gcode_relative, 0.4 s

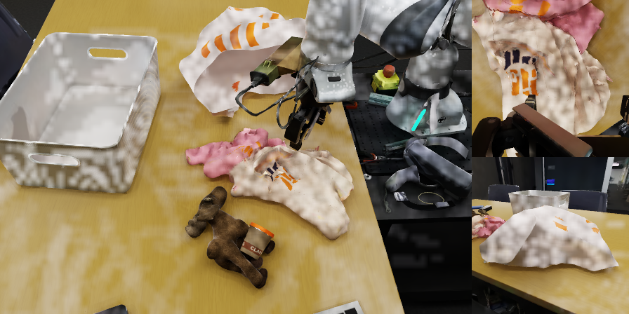R 362 300 134, 2 -5 -100, -61 -79 2, 83. Camera 510 928 764, 0 -67 -74, -100 0 0

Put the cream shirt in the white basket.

G91 G1 X3.4 Y6.5 Z-1.9 A0.8 B0.8 C4.5 S83.2
